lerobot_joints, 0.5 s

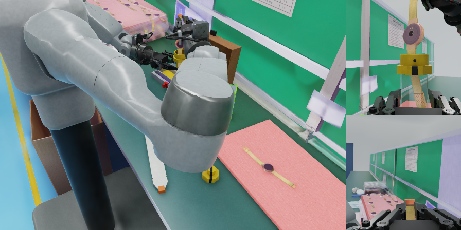R joints 37 14 -88 123 76 19 -21, 414 1 424, 31 95 0, 95 -31 8, 15. L joints 5 -30 69 -99 -61 -39 20, 417 10 236, 31 -94 11, -95 -31 0, 45. Camera -64 -776 793, 38 65 -66, 87 -50 0
{"right_j1.pos": 36.6, "right_j2.pos": 14.0, "right_j3.pos": -87.9, "right_j4.pos": 123.0, "right_j5.pos": 75.9, "right_j6.pos": 19.2, "right_j7.pos": -21.3, "right_grip.pos": 16, "left_j1.pos": 5.4, "left_j2.pos": -30.3, "left_j3.pos": 69.2, "left_j4.pos": -99.0, "left_j5.pos": -60.7, "left_j6.pos": -39.0, "left_j7.pos": 20.5, "left_grip.pos": 51}

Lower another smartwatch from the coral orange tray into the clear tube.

{"right_j1.pos": 34.2, "right_j2.pos": 14.9, "right_j3.pos": -89.5, "right_j4.pos": 122.2, "right_j5.pos": 73.3, "right_j6.pos": 22.1, "right_j7.pos": -20.1, "right_grip.pos": 12, "left_j1.pos": 5.4, "left_j2.pos": -30.3, "left_j3.pos": 69.2, "left_j4.pos": -99.0, "left_j5.pos": -60.7, "left_j6.pos": -39.0, "left_j7.pos": 20.5, "left_grip.pos": 34}
